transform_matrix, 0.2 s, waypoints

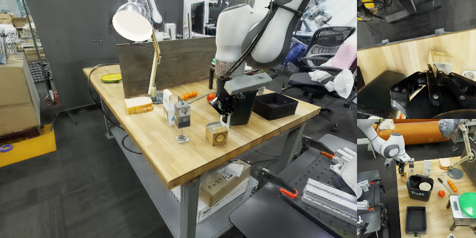R 401 83 100, 0 -9 -100, 27 96 -9, 5. Camera 17 564 431, 71 -50 -49, -58 -81 -1
matrix: -0.964 0.265 0.002 0.401 0.264 0.960 -0.094 0.083 -0.027 -0.090 -0.996 0.100; gripper: 0.005

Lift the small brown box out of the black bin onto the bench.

matrix: -0.964 0.265 0.015 0.401 0.262 0.960 -0.102 0.084 -0.042 -0.094 -0.995 0.100; gripper: 0.000
